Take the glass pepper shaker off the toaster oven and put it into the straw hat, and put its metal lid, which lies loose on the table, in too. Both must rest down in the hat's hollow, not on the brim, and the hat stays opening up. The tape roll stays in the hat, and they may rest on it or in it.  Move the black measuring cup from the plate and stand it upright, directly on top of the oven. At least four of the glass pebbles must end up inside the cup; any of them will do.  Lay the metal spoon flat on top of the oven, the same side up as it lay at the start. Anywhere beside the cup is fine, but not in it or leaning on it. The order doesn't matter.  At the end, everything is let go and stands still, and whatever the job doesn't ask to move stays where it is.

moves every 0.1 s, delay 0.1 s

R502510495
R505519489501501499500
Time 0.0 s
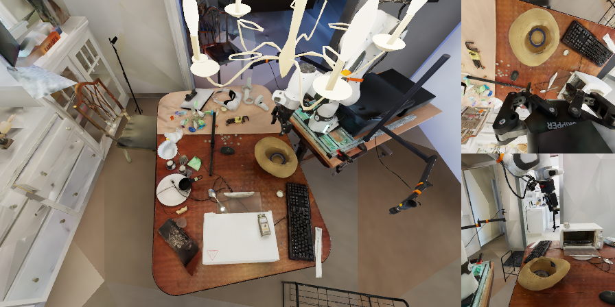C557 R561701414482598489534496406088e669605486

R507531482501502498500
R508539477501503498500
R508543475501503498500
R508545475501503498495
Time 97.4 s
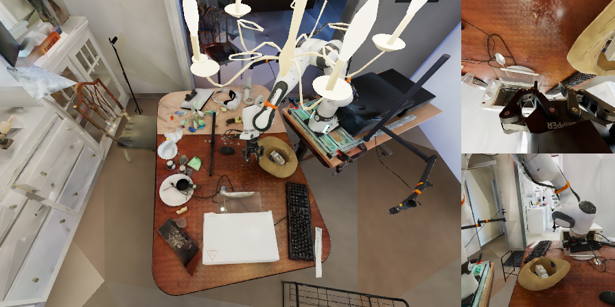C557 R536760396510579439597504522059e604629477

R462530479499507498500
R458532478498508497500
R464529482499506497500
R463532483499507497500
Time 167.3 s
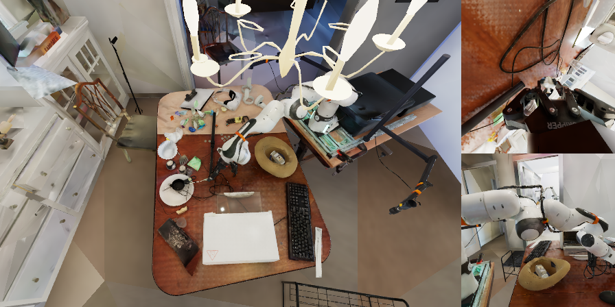C557 R465787384437562453495436423044e588696452

R503500508
R504499506
R504499506
R504499505
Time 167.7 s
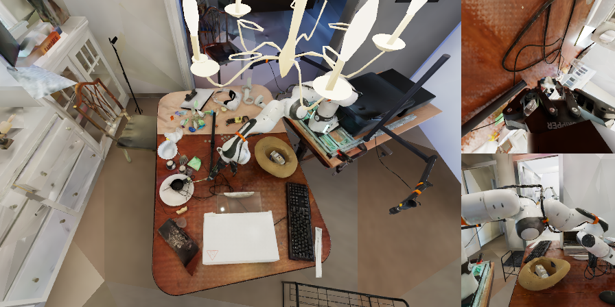C557 R464787385437562453494436423044e588695452

R505501503
R506503500
R505504498
R504503498
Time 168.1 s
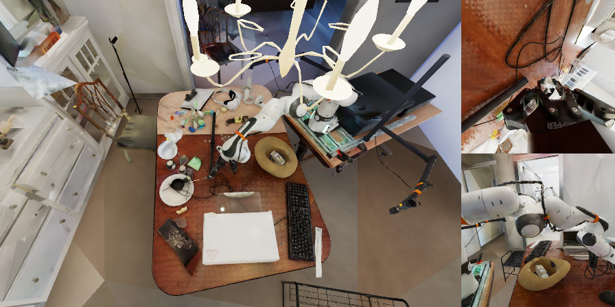C557 R465787387438564454494437422044e587693453

R502502498
hold
R498499499
R498498499
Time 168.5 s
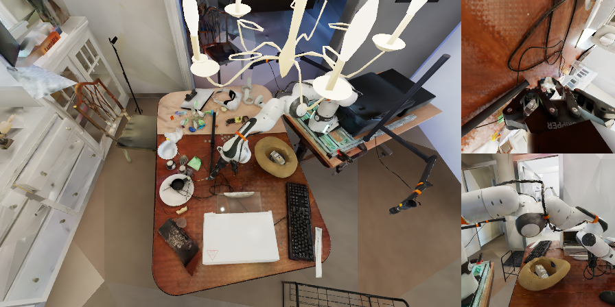C557 R466787386439564453494438422044e587692453

R498498499
R498499499
R498499499
hold
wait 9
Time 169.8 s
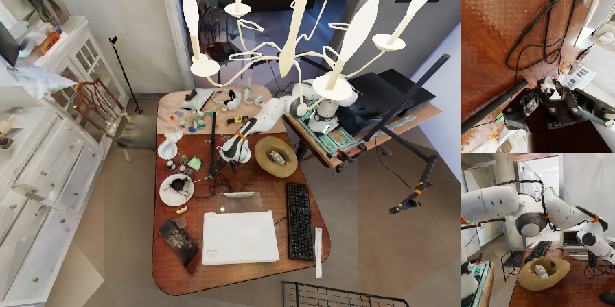C557 R466787386439564453494437422044e587692453

R500502501
R500502501
R500502501
hold
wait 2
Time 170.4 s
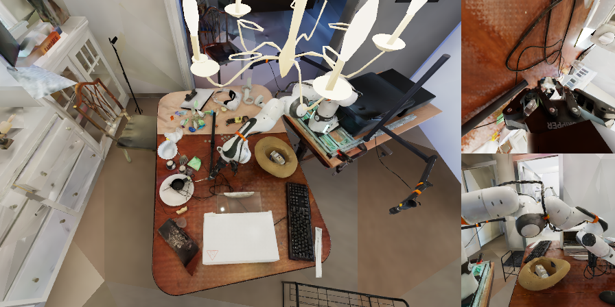C557 R466787386439564453494437423044e587693453

hold
hold
hold
hold
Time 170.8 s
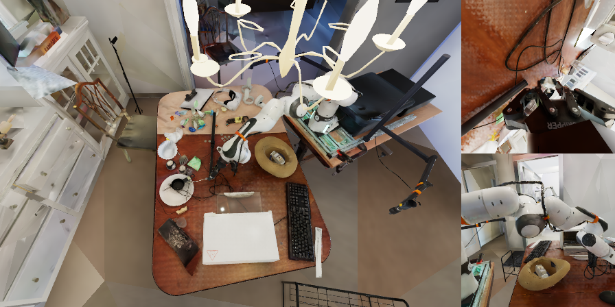C557 R466787386439564453494437422044e587693453

hold
R505498502503500500490
R509496503507500499490
R515494502510500498490
R520492502512500498490
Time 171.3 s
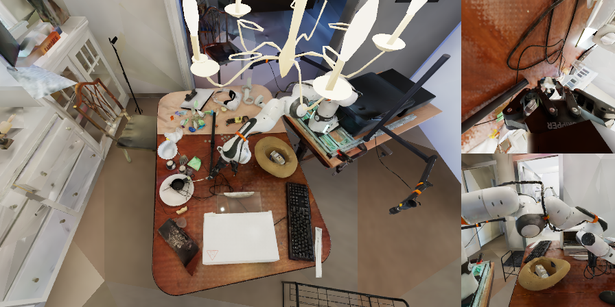C557 R466787386438565455495440421044e587692452

R523488503514500497490
R524486505514501497490
R522486510515501496490
R522488512514501495490
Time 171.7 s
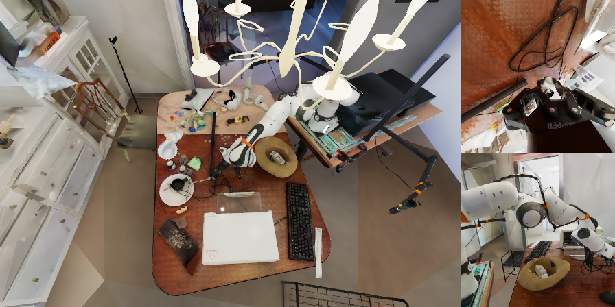C557 R471786385438569463495450414044e591686445

R519490516514501494490
R518492519514501493490
R516493522514502493490
R516493523514502493490
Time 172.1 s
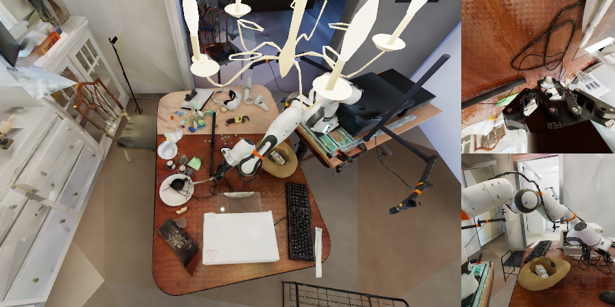C557 R474784384440575472497462407044e599680434

R515493523513503494490
R515492522513503494490
R514493521512503494490
R512494521512503494490
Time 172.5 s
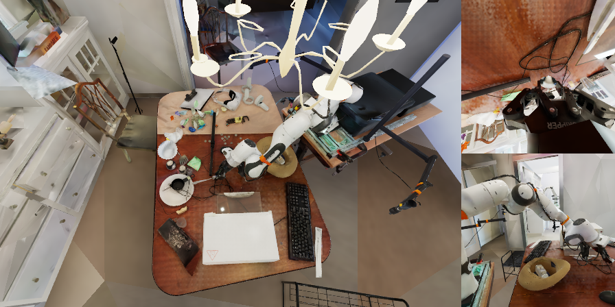C557 R477783386442580481497475403044e606678426

R508498520511503495490
R504501519510503495490
R501504518510503496490
R498505517509503496490
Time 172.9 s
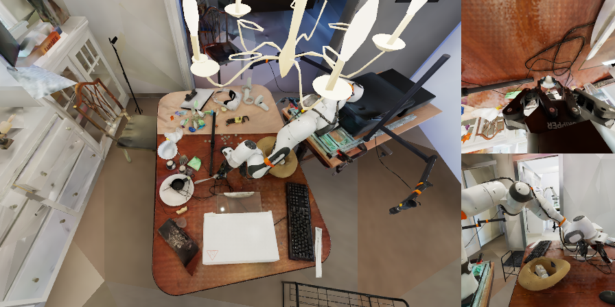C557 R480783388446583489497485401044e610678422

R496505515509503497490
R495504512508503497490
R493502510508503498490
R492502509507503498490
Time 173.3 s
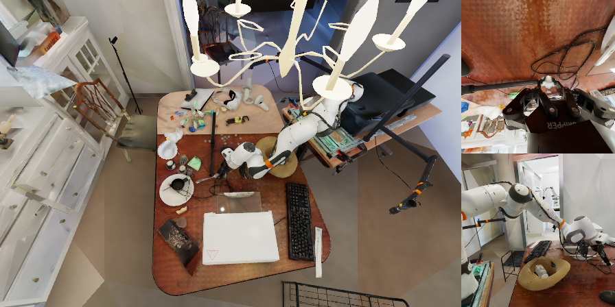C557 R480786391448585496498494400044e612681421

R490500511506503499490
R489499513505503499490
R488498515504503499490
R487496517504503500490
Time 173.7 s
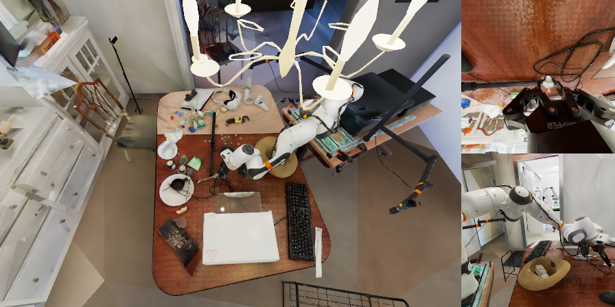C557 R479788392449586500498500400044e612684421

R486495518503503500490
R487495518503503499490
R487495517502503499490
R488495516502503499490
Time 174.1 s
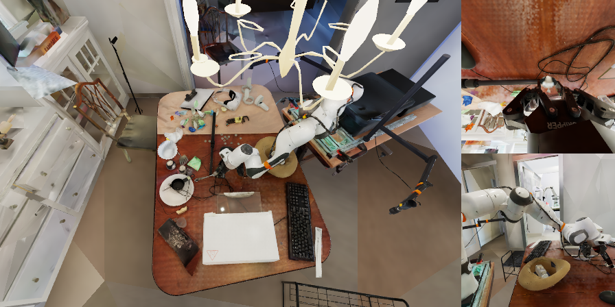C557 R477788395448585503499502400044e611686421

R488495515502503499490
R488495515502502499490
R490495513502502499490
R492495511502502499490
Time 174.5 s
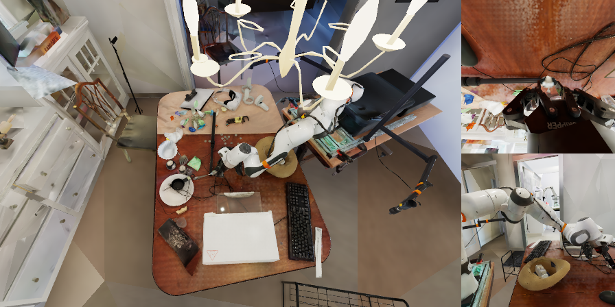C557 R475788397448585504499503400044e610686422

R493495509
R494494508
R495494508
R495495509501503499490
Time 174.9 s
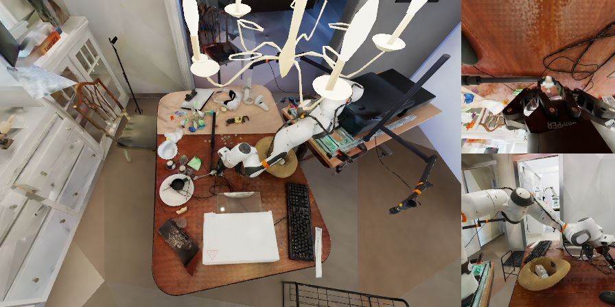C557 R474788398448585504499504400044e609687423

R495495508
R497496505
R498498502
hold
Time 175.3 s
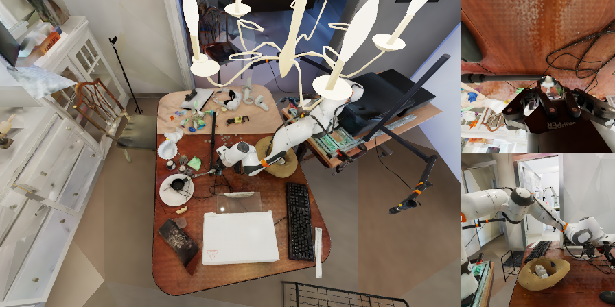C557 R473787400449586506497505400044e609686423

hold
hold
hold
hold
